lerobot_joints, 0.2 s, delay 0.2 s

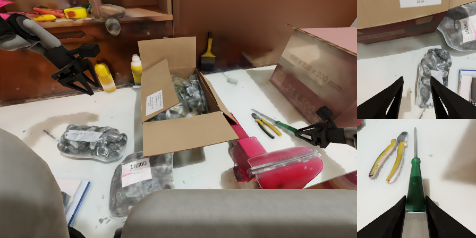R joints -32 85 -60 -79 62 -18 -40, 455 -454 29, 62 46 -64, 59 -81 -1, 31. L joints -76 76 -65 -84 27 -5 -84, 469 343 247, 0 -42 -91, -100 0 0, 45. Torso joints 702. Base. Camera 63 60 517, 70 0 -72, 0 -100 0
{"right_j1.pos": -31.6, "right_j2.pos": 84.6, "right_j3.pos": -60.0, "right_j4.pos": -78.7, "right_j5.pos": 62.0, "right_j6.pos": -17.9, "right_j7.pos": -39.7, "right_grip.pos": 35, "left_j1.pos": -76.0, "left_j2.pos": 76.1, "left_j3.pos": -65.3, "left_j4.pos": -83.9, "left_j5.pos": 27.4, "left_j6.pos": -5.3, "left_j7.pos": -83.6, "left_grip.pos": 50, "t1.pos": 702.5, "forward.pos": 0.0, "left.pos": 0.0, "turn_left.pos": 0.0}

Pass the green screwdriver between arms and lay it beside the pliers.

{"right_j1.pos": -30.8, "right_j2.pos": 83.4, "right_j3.pos": -59.5, "right_j4.pos": -77.5, "right_j5.pos": 61.3, "right_j6.pos": -18.5, "right_j7.pos": -39.5, "right_grip.pos": 0, "left_j1.pos": -76.0, "left_j2.pos": 76.1, "left_j3.pos": -65.3, "left_j4.pos": -83.9, "left_j5.pos": 27.4, "left_j6.pos": -5.3, "left_j7.pos": -83.6, "left_grip.pos": 50, "t1.pos": 702.5, "forward.pos": 0.0, "left.pos": 0.0, "turn_left.pos": 0.0}
